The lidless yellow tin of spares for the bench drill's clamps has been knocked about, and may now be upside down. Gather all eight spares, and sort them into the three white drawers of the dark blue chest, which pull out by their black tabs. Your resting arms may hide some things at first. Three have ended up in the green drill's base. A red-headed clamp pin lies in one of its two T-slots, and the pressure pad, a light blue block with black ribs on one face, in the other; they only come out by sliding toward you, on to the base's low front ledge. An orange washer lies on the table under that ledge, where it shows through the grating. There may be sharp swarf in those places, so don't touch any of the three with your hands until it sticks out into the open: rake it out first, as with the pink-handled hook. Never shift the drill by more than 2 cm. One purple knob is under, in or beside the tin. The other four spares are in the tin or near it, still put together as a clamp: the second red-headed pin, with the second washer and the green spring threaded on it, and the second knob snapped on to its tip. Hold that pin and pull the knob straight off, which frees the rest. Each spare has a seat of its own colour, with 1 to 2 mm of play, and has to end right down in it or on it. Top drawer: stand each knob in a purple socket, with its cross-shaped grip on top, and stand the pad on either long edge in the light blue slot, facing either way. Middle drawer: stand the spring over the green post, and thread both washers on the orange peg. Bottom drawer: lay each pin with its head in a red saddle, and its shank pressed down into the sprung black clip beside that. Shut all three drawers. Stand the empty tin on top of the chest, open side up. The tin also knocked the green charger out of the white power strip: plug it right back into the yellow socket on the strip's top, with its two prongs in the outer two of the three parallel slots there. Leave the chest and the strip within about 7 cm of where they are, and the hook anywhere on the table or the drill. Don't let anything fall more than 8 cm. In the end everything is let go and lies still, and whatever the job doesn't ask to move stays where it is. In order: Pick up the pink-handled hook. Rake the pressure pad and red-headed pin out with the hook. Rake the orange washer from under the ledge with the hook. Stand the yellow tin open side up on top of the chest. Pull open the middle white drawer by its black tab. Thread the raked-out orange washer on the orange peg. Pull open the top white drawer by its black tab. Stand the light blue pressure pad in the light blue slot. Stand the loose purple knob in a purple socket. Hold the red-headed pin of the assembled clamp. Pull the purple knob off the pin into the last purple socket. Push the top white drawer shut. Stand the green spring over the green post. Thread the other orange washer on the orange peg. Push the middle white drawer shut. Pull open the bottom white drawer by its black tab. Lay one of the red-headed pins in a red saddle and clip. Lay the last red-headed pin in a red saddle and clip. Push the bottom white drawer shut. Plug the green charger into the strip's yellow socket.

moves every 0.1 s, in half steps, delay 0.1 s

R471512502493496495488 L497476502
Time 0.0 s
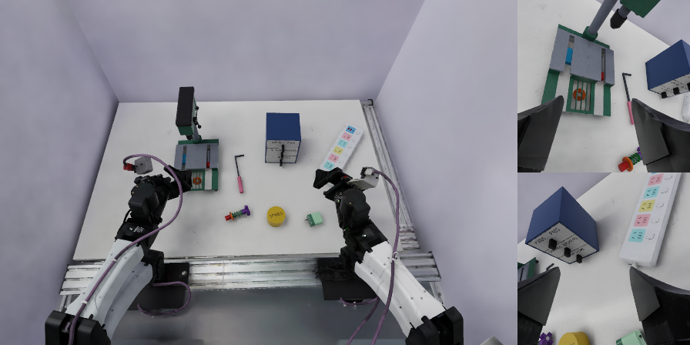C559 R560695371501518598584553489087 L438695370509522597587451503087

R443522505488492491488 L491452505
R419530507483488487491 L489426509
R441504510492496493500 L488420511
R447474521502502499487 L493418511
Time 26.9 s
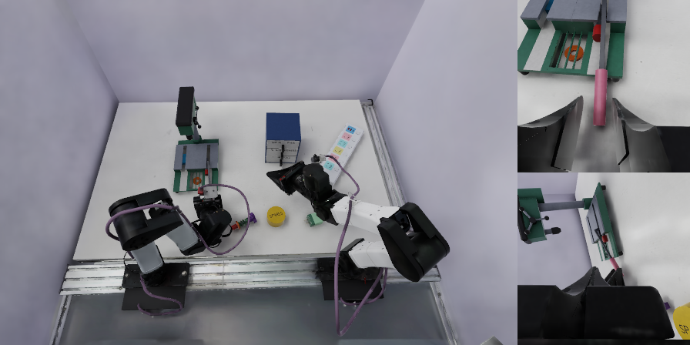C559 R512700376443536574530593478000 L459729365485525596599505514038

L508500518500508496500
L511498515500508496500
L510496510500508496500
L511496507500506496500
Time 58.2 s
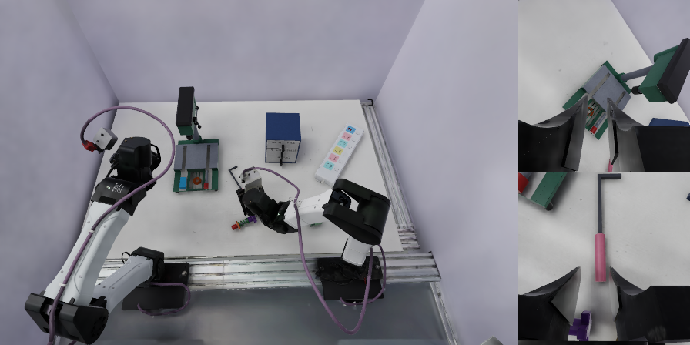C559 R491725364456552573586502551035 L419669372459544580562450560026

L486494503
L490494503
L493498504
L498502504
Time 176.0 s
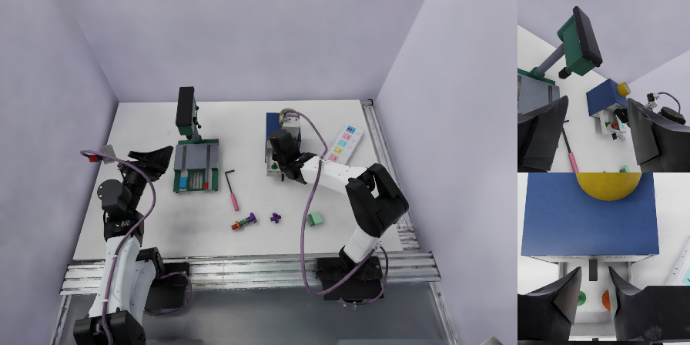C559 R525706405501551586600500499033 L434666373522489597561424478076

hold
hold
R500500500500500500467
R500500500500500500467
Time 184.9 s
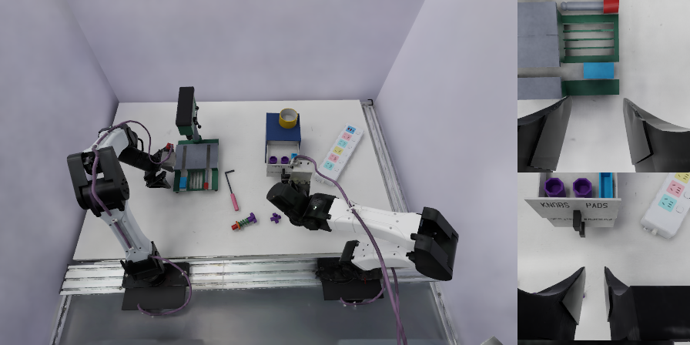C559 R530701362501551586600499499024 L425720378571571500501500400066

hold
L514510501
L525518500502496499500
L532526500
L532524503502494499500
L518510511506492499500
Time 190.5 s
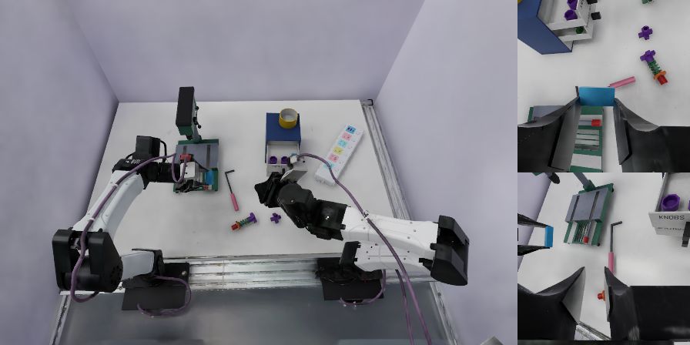C559 R502682355448530580579553531024 L466689361592536517505530405041

R451454479503484537500 L553444500514498476490
R457460481503484533500 L547444506515496478490
R461462483501486530500 L539450512512496481490
R463464484501486527500 L537460509512496484490
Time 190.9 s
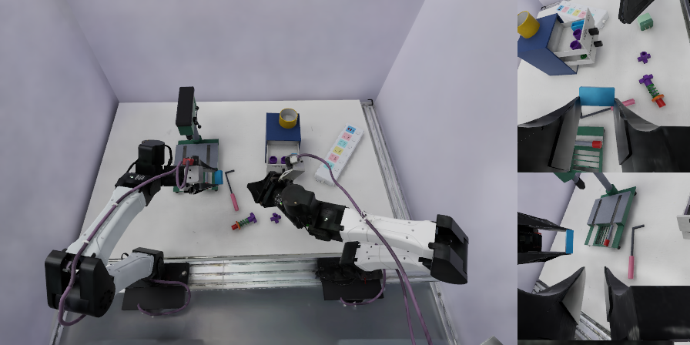C559 R497677353441521578570561537024 L474682358595525517507535407041

R466468485500486525500 L530462513513494486490
R471472485501488522500 L523468517512492489490
R475476484500488521500 L519474521511490491490
R479478487499490519500 L516478523509488492490
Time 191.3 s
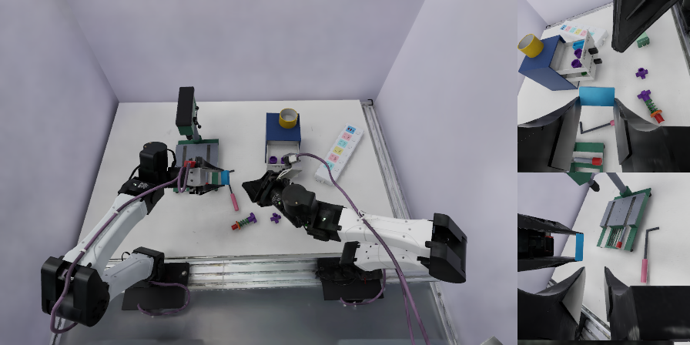C559 R494675352437516576564566539024 L478677355597519515507538408041

R479478487500490516500 L513482523508488493490
R479480487500492516500 L511482524508488493490
R479480487500492516500 L511480524510488494490
R483482487499492514500 L509484525509488495490
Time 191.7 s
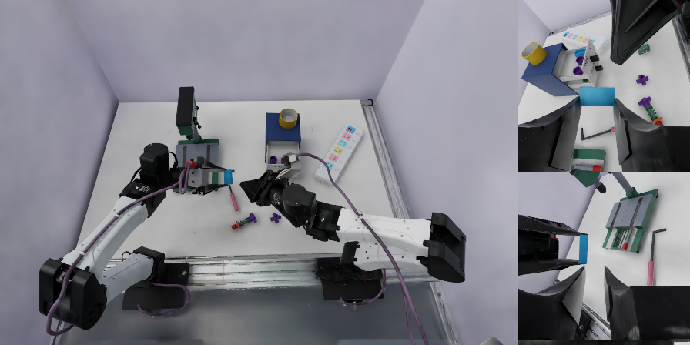C559 R492673352435514575561568541024 L480675354598516515508539408041

R487484489499492514500 L506488527508488498490
R490486490500494512500 L502492529506486499490
R491488492499494510500 L500494528506486499490
R491488492499494510500 L500494528506488499490
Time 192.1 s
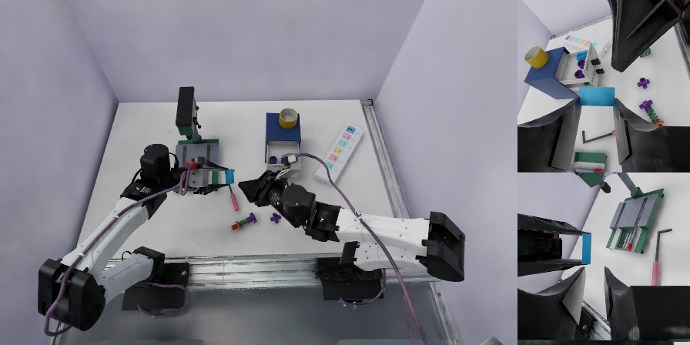C559 R492673352434513574560569541024 L481674354598515515508540409041

R492488491498494508500 L500494528506488499490
R493490492499496507500 L499496523504490500490
R495494496 L501498518503492498490
R498496497 L500502512
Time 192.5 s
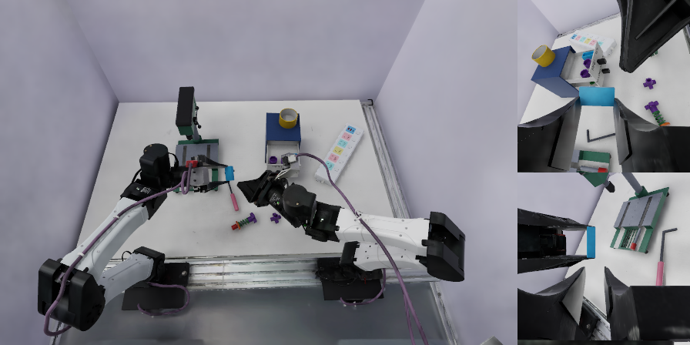C559 R491672351433511573557571542024 L481674357597514520512542410041

R498498497 L501502506
hold
hold
hold
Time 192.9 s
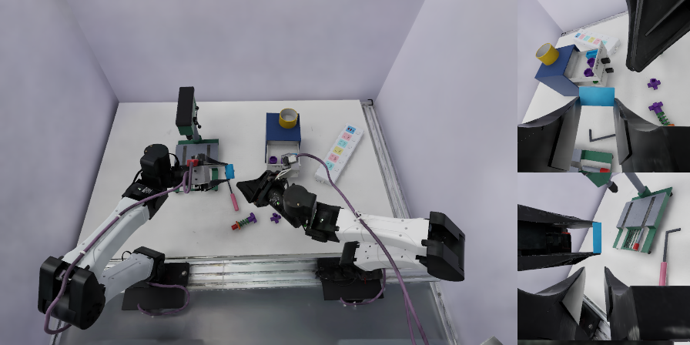C559 R490671350432510573556571542024 L481674358597513522514542411041

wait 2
R494502517501500502500
R486504531
R482504540502498503500
R483500542
R487484533504498507500
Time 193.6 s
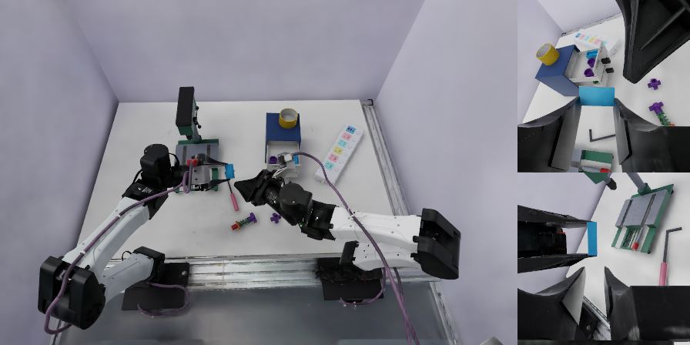C559 R488675354431512572556571542024 L481674358597513522514542411041

R486476524505498509500
R485472522505498509500
R484472525504500507500
R484472528504502507500
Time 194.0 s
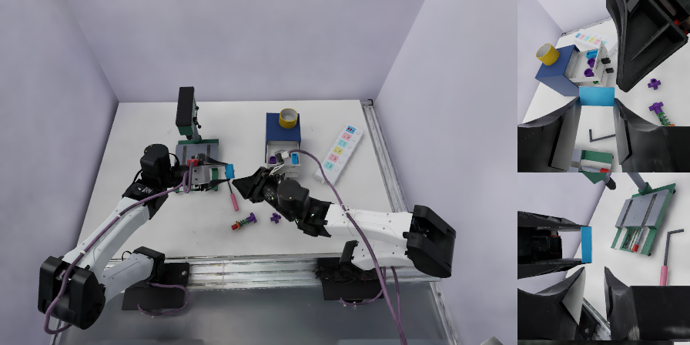C559 R486677355430512570555572543024 L481674358597513522514542411041

R482466529504502507500
R482458529506502510500
R487454526506502510500
R491456521508502509500
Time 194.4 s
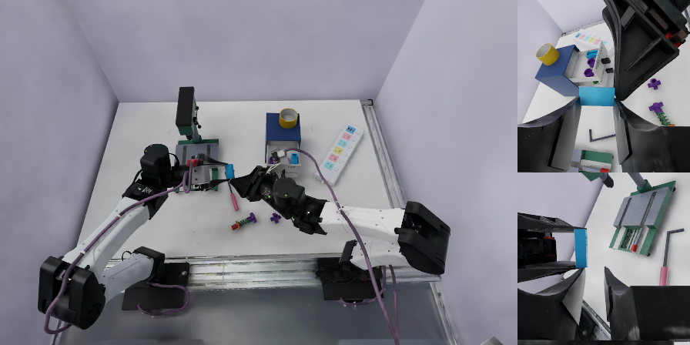C559 R484678357429513570555572543024 L481674358597513522514542411041

R496454521508502509500
R496454521508504509500
R496454521506504510500
R496454521508504509500
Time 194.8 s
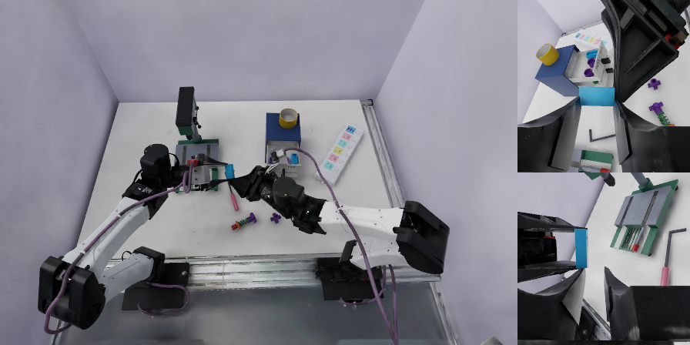C559 R484678357429513569555572543024 L481674358597513522514543411041

R497456520508504509500
R498456517508504509500 L500502496
R498458513506504510500 L501504493
R499462510506504510500 L501506490494504501490
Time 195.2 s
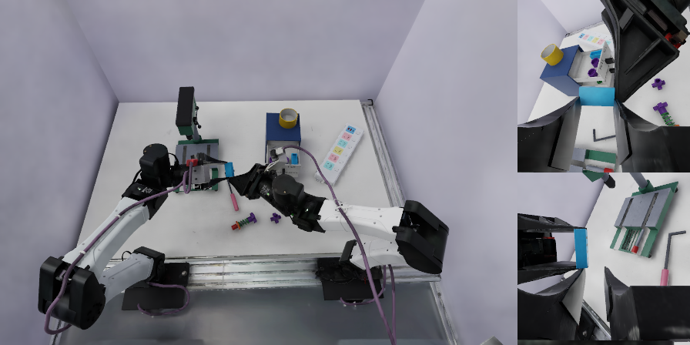C559 R484677358429513569556571543024 L480673359596512523516545412041

R498466508506504510500 L503510489492504502490
R499468507504504511500 L503512489492506502490
R499470507504504511500 L503512489490506503490
R499472507503504510500 L503512489490504503490
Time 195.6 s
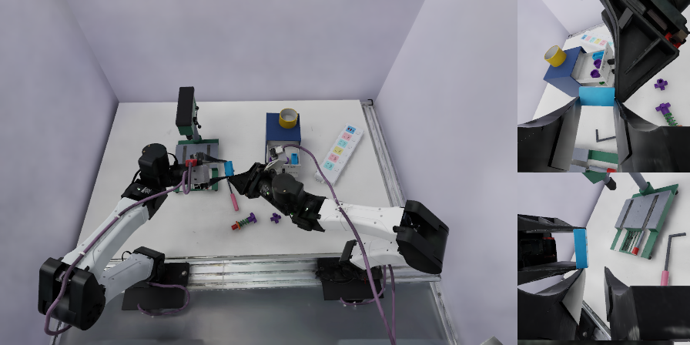C559 R484676358429513569556571544024 L480672360596512524516547413041

R499474505503504510500 L505514488489506501490
R500478504502502508500 L505518488488506502490
R499480503502502508500 L504520486488506502490
R499482503502502508500 L504522486488506502490
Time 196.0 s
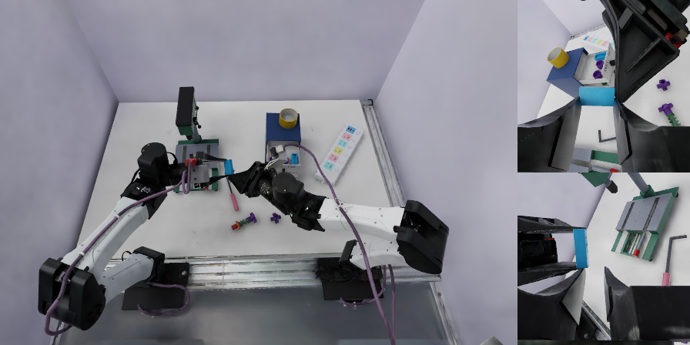C559 R484675359429512570555571544024 L480671360596511524516548414041

R499484503502502508500 L505522485488506502490
R501486502501502506500 L505524485485506502490
R501488502 L504526484485506502490
R500490500500500504505 L504528484483506503490
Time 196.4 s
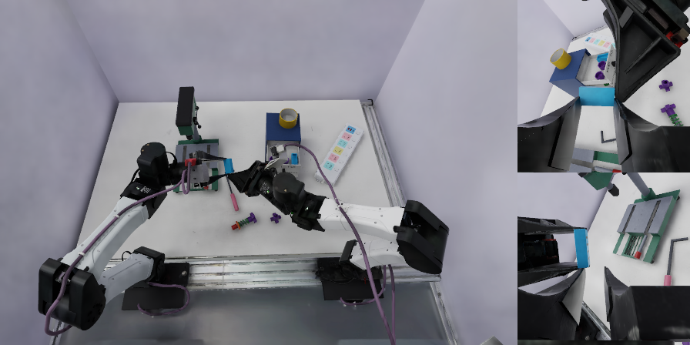C559 R484674359430510570554572544024 L480670360596510525517550415041

R500492500 L504528484483506503490
R500494500 L505530481481506504490
R499494498 L505530481481506504490
R499494498 L505530481481506504490
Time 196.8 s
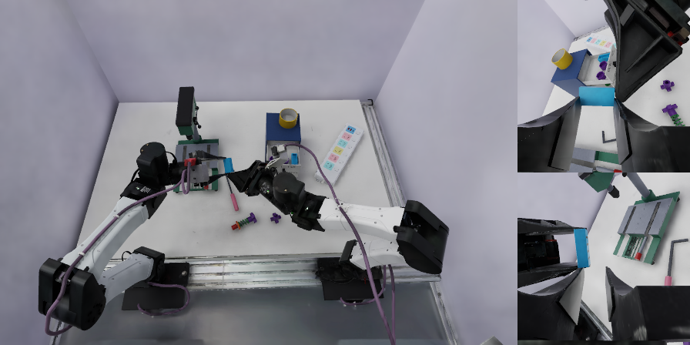C559 R484674359430509571554572544027 L480670361596510525517550415041

L505530481481508504490
L505532481481508504490
L507530480481508504490
R503512498 L507528480483508503490
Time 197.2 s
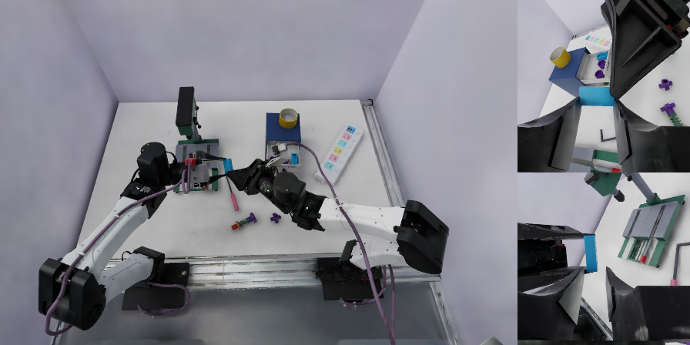C559 R484666362432501573549575545029 L481672358597512521513545412042

R499556482492494482500 L500514500492498502490
R495568475492490477500 L495506512498494501490
R494584478488490470500 L495492519508490498490
R496590481487492468500 L493484520512492498490
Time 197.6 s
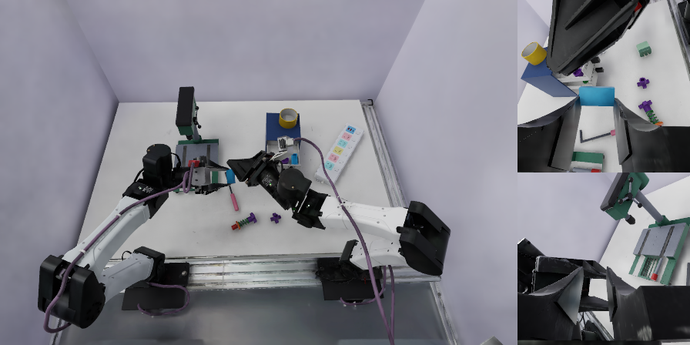C559 R484661362433495574545577546029 L482676355597516516509537408041

R497588483487492468500 L495482519512492498490
R499584487488494470500 L495480519515492498490
R502574492490498474500 L497482515512494498490
R505558497493500479500 L497484511511496499490
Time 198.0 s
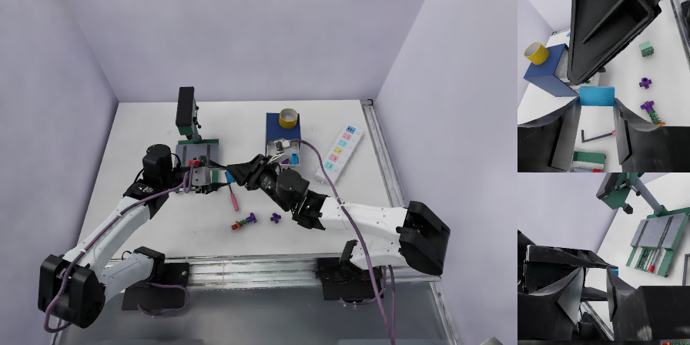C559 R484667360430502572549575545029 L481675356597515518511540409041

R504538500495500487500 L497488506506498499490
R502532499496500489500 L499488503
R502528499497500490500 L500488500
R500518500497500495500 L502488499
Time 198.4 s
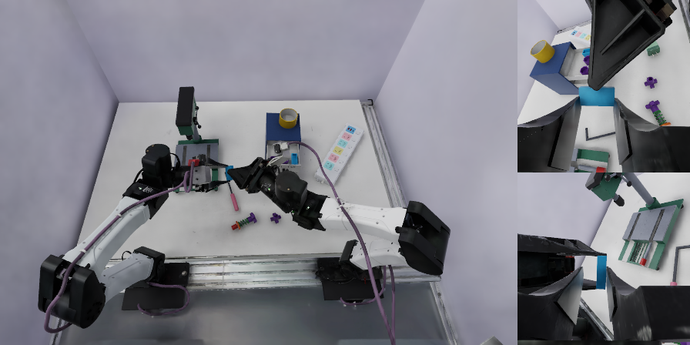C559 R484673360431509571553573543029 L481674358597514521513541410042

L502496496
R497486499501502506500 L502500496
R498490497499502507500 L502500496
R498494492497500506500
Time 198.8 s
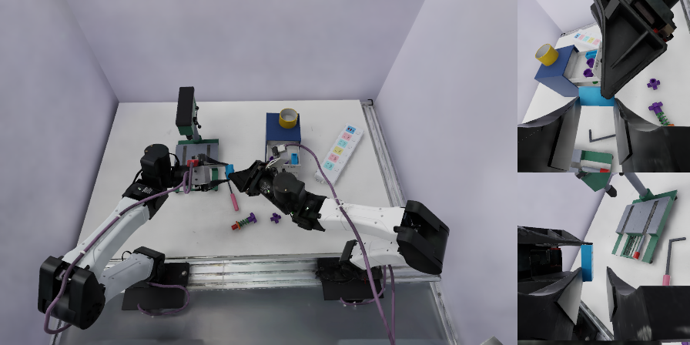C559 R484675359430511571555572543029 L481674358597513521513542410042

R499500489495500507500
R499496494495502507500
R500494496497502506500
R501492497497502506500
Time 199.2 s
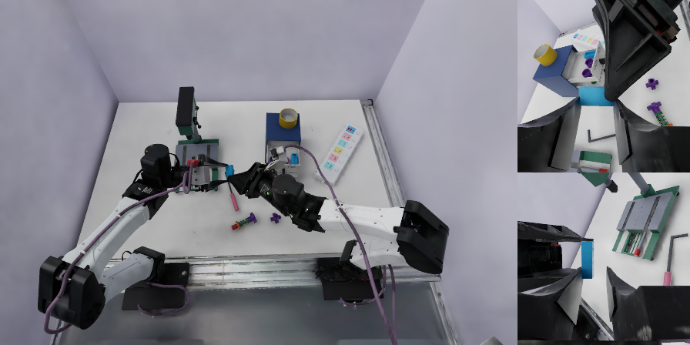C559 R484676358430512570555572543029 L481674357597514520513542410042

R501492497497502506500
R501492497497502506500
R501492497497502506500
R501492497499502505500
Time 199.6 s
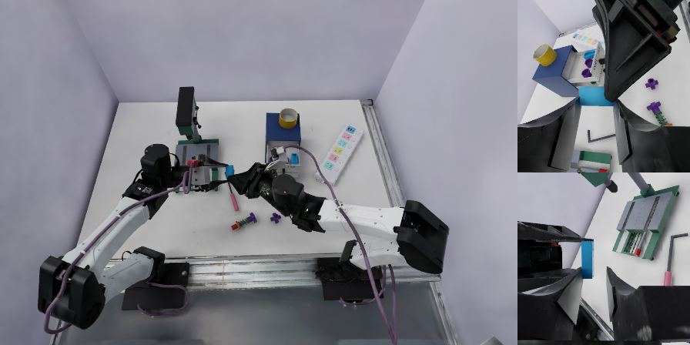C559 R484676358430512571554573542029 L481674357597514520513542410042

R501492497
R500492500
R500492500
R500492500
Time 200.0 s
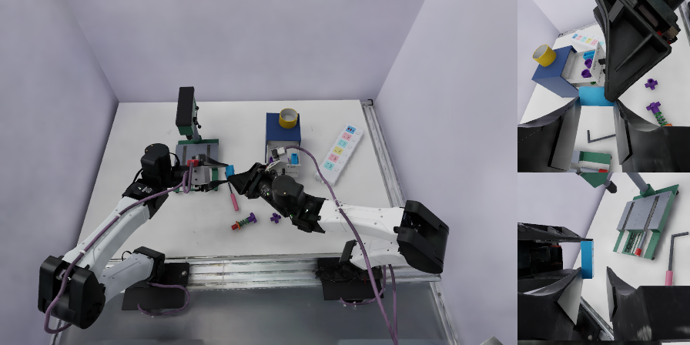C559 R484675358431512571554574541029 L481674357597514520512542410042

R500494500
R500494500
R500494500
R500494500
R500494500
R500496500
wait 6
R501498502501500502471
R501498502501500502471
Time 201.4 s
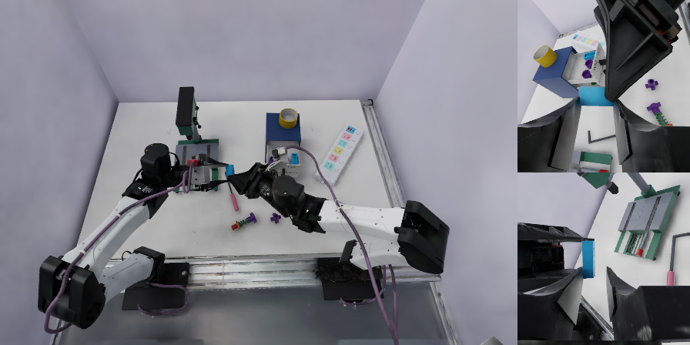C559 R483674358430510571553574542020 L481674357597513520512542410042

R501502502500500500481
R503508505498502497489
R503508505498502497489
R503508505498502497489
R502508503
R501506502
R500506500
R501506502
R501506502
R501506502
R500506500
R500506500
R501506502
R501506502
R501504502
R501504502
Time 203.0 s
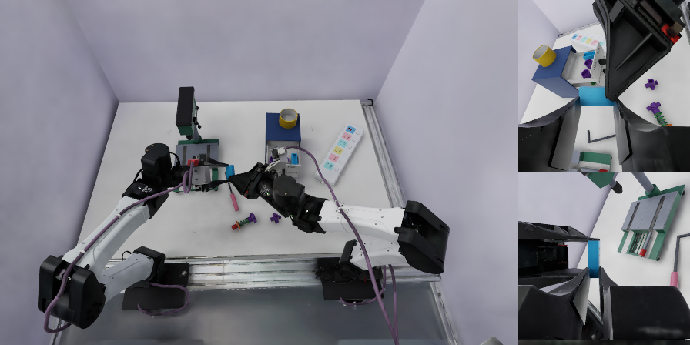C559 R483674357429510570552575542012 L481674357597514520512542410042

R501504502
R501504502
hold
hold
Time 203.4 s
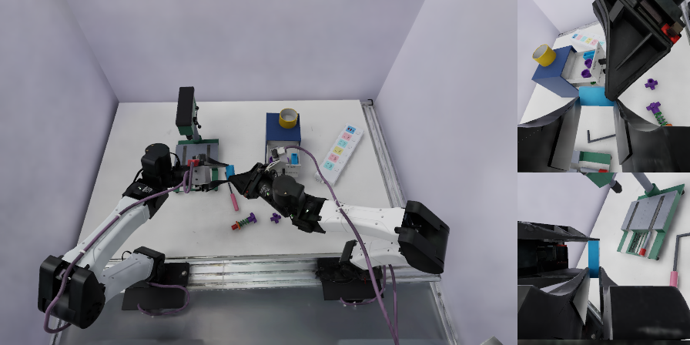C559 R483674357429510570552574542012 L481674357597514520512542410042

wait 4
R500504500500500500515
R500504500500500500515
R501502502500500500514
R496494498
R494492494502494503500
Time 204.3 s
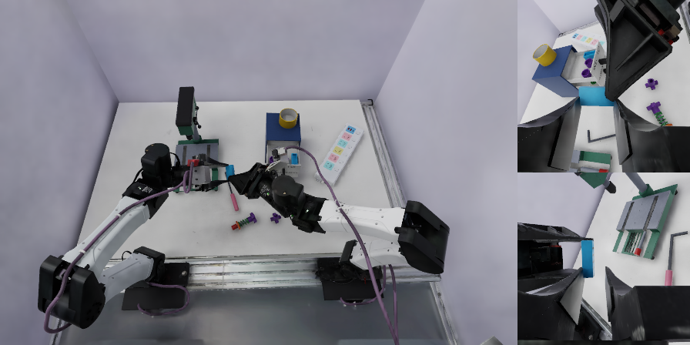C559 R484675358431512572555574540026 L481674357597514520512542410042

R494492494502496503500
R495492496502496503500
R498490501
R502486508
R503482510
R504478511
R506478510
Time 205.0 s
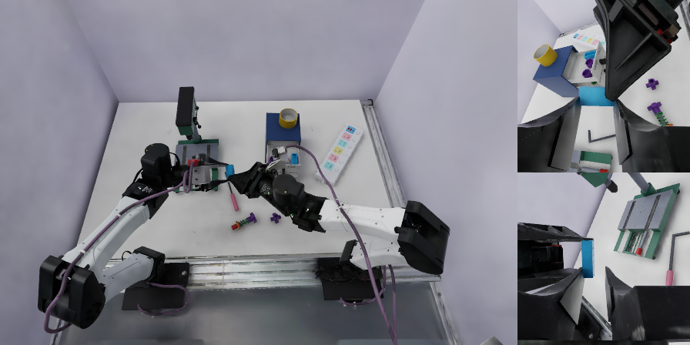C559 R484675358429512570553574541026 L481674358597514520513542410042

R506480510
R505480509
R505480509
R506480510504504502500
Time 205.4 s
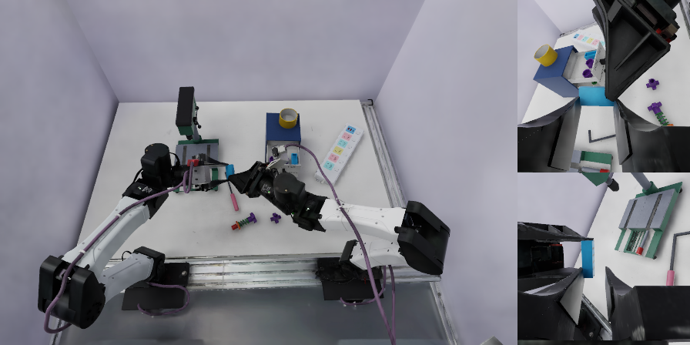C559 R484675358429512569553574542026 L481674358597514520513542410042

R506480510504504502500
R505480509
R504482507
R504484507 L501504497
R504486507 L500506496
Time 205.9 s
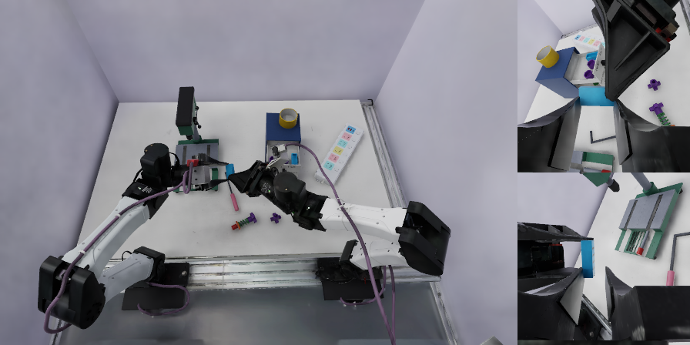C559 R484674358429512569553574542026 L481673358597513520513544411042

R504488507 L498508497
R503488505 L500508496
R501488506 L500508496
R500490504 L500508496
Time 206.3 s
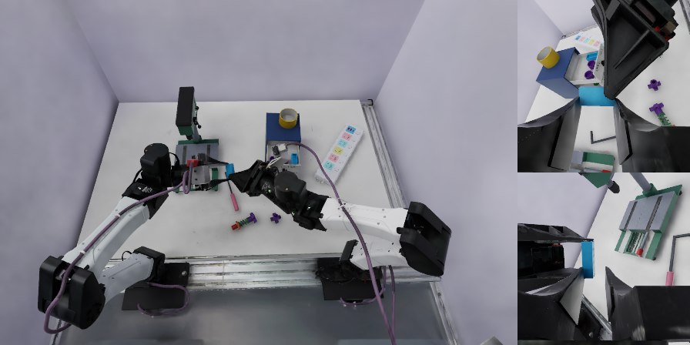C559 R484674359429512569553574542026 L481673358597513520513544411042

R499492503 L499508498
R498494501 L499508498
R500494500 L499508498
R499494498 L499506498
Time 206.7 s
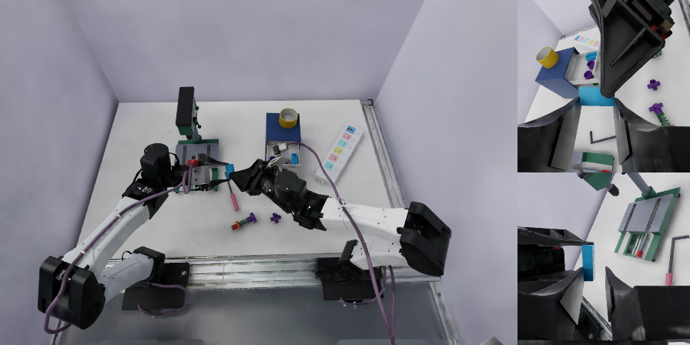C559 R485673359430511570553574542026 L481673357597513520513543411042

R497496499 L500504500
R496496498
R496496498
R495496496
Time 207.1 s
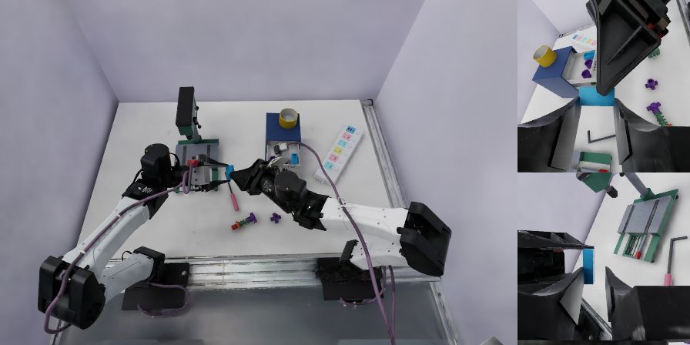C559 R485673360430511571554574541026 L481674357597514519512542410042

R495496496
R495498496
R497498495
R497500495
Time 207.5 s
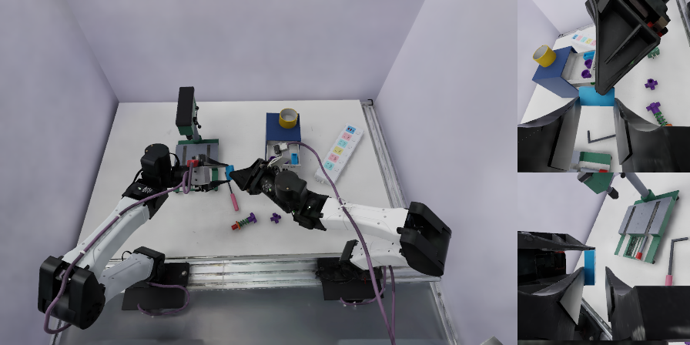C559 R485673360430510571553574542026 L481674357597514519512542410042

R497502495
R497502495
R493500492
R489500488
R490500490500498500474
R492500493500498500474
R495500496499500498483
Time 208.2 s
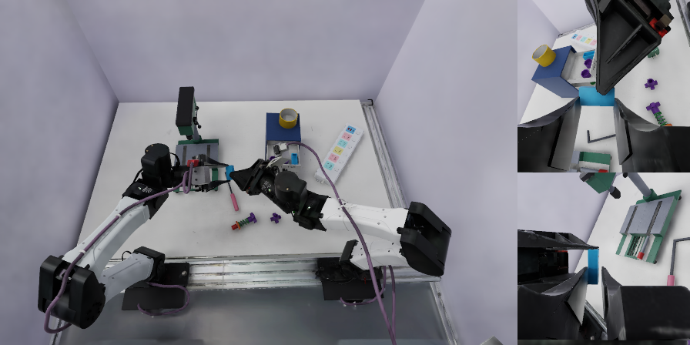C559 R484672359430510570552574542011 L481674357597514519512542410042

R496502498499500498489
R497502499499500498490
R497502499499500498490
R497502499
R497502499
R497502499
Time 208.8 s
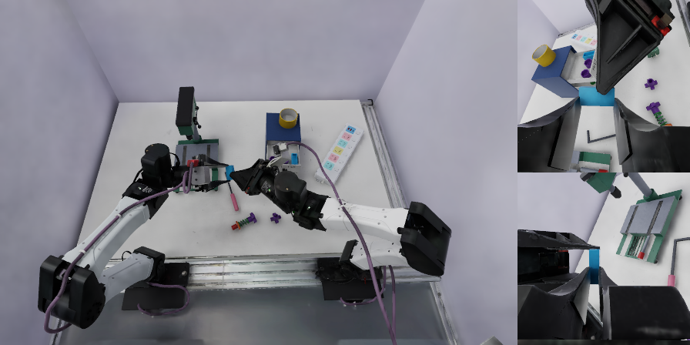C559 R484672359430510570553574542011 L481674357597514519512542410042

R497502499
hold
R497502499
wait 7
L500498500502500499515
L500498500502500499515
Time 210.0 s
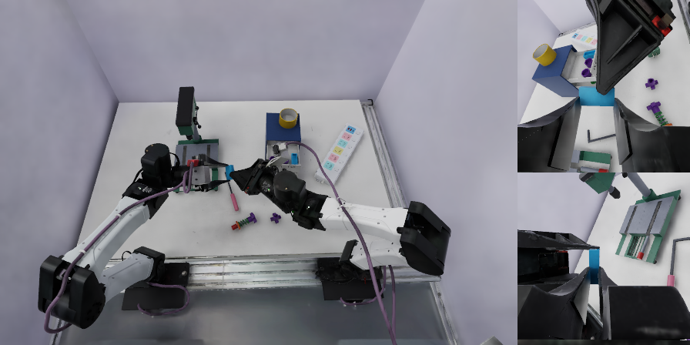C559 R484672359430510571553574542011 L481674357597514520512542410042

L500498500500500500514
hold
R504496502
R504496502
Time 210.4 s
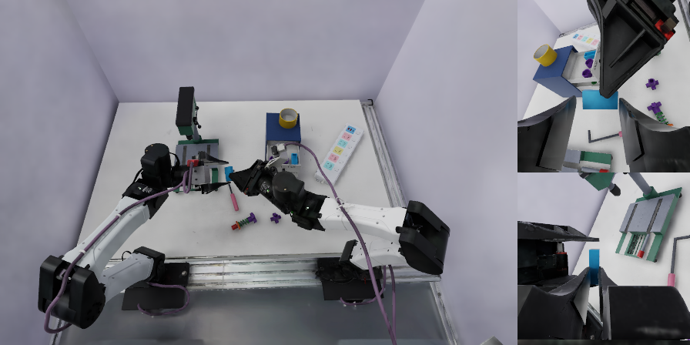C559 R483673359430511570553574542011 L481674358597514520513542410055

R504496502
R504496502 L482498497
R504496502 L468496493
R504496502 L457496490
L467496487
L473496485
L480502481500506500500
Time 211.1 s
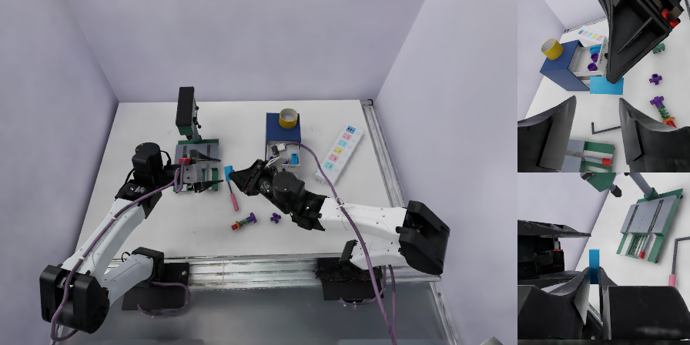C559 R483672359430510570553574542011 L475672358596513523516543411055

L479504480498506501500
L482500480500506500500
L484502479498508501500
L484502479497508499500
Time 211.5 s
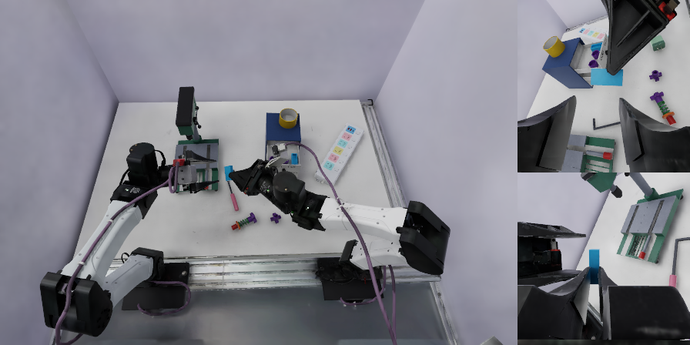C559 R483672359430510570552574542011 L472672358596514524516543411055

R501504497 L483502482497508499500
R500506500 L489502481497508499500
R500506500 L496502481497508499500
R500506500 L501502481497508499500
